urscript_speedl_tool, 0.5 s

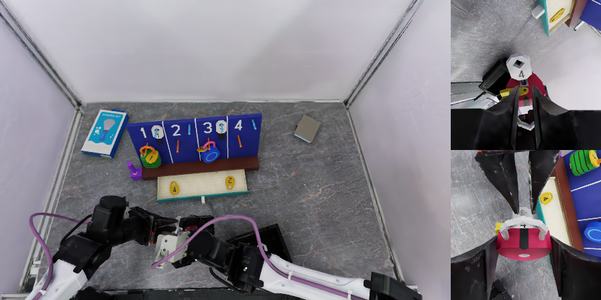R -93 733 135, -71 54 44, 18 -47 86, 66. L -145 741 153, 58 71 40, 17 -59 79, 16. Camera 877, 1 88 47, 100 -1 0

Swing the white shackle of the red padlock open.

speedl(in_tool([0.066, -0.015, -0.113, 0.55, 0.49, 0.22]), a=5) # right
rq_move(182) # right
speedl(in_tool([-0.055, 0.074, -0.078, -0.49, -0.24, 1.17]), a=5) # left
rq_move(255) # left
